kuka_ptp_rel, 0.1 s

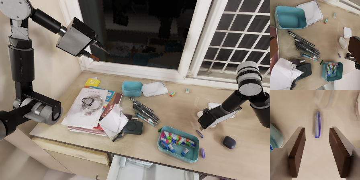R joints 156 -62 -126 -111 73 130 41, 456 -333 76, 12 5 -99, 39 -92 0, 25. L joints -150 -99 109 -99 -48 112 -52, 667 152 340, 26 -66 -70, -22 -75 63, 74. Torso joints 474. Base. Camera 134 2 629, 72 0 -69, 0 -100 0

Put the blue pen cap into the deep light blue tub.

R: PTP_REL {A1 -0.01, A2 0.01, A3 0.01, A4 0.00, A5 0.01, A6 -0.02, A7 0.08}
R: GRIP(24.0)
